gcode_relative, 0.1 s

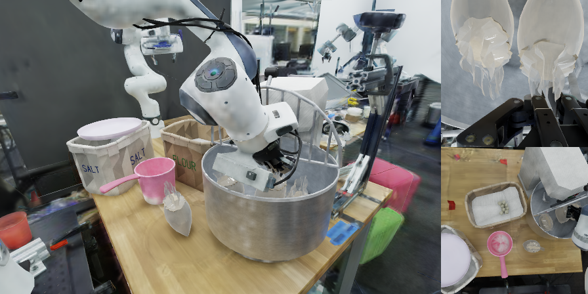R 632 -188 212, 62 10 -78, -15 99 0, 14. Camera 218 -506 508, 54 74 -40, 80 -60 -4

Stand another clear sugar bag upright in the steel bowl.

G91 G1 X0.0 Y0.0 Z0.0 A0.0 B0.0 C0.0 S0.0
